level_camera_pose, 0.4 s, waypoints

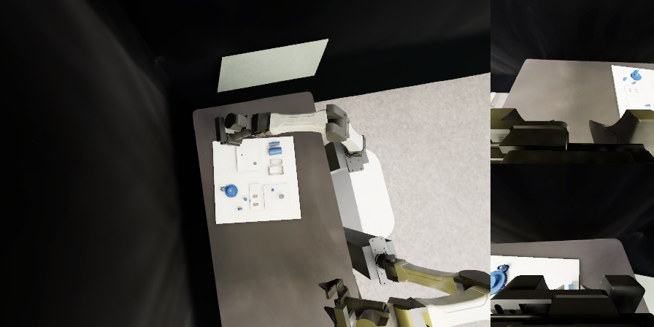R -90 979 262, -70 71 -7, -11 -1 99, 34. L 258 835 -322, -73 67 -13, -19 -2 98, 73. Camera 1058, -1 99 16, 100 1 0
R478745316430571493489499599034 L565709169427567487481498598073

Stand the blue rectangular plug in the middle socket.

R479754315435575493489499599034
